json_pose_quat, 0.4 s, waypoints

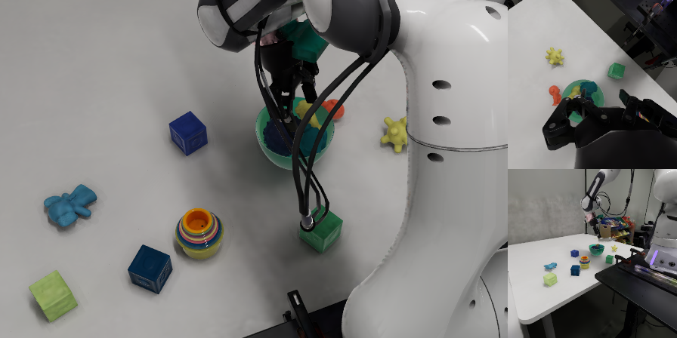R 516 -68 179, -39 -19 -90, -64 75 12, 80. Camera -180 300 1135, 53 -21 -82, -37 -93 0
{"arm": {"position": [0.516, -0.068, 0.179], "rotation": [0.221, 0.350, -0.910, 0.017], "gripper": 0.080}}

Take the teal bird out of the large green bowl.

{"arm": {"position": [0.539, -0.090, 0.120], "rotation": [0.280, 0.261, -0.923, 0.024]}}
